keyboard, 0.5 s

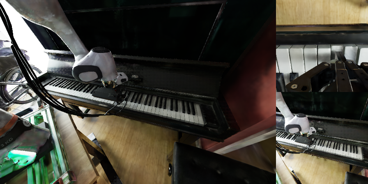R -158 468 375, 0 100 1, -95 0 30, 0. Camera 473, -4 71 71, 100 5 0

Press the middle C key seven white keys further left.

> a45 r37 w14 q1
